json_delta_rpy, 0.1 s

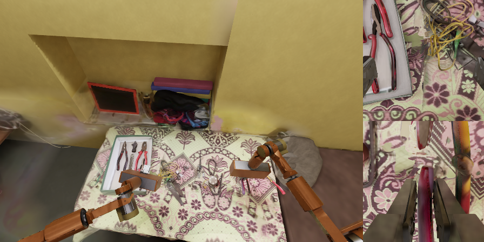R 571 -305 134, 0 0 -100, -8 -100 0, 9. L 561 157 182, 49 -11 -87, -23 -97 -1, 63. Base. Camera 255 1 995, 62 0 -78, 1 -100 0

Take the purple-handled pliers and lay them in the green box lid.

{"right": {"position": {"x": -3.0, "y": 28.5, "z": 0.2}, "rotation": {"roll": -0.2, "pitch": 0.2, "yaw": -4.1}, "grip": 0.00}, "left": {"position": {"x": -9.1, "y": -19.5, "z": 0.5}, "rotation": {"roll": -0.1, "pitch": 0.1, "yaw": -2.8}, "grip": 0.74}}
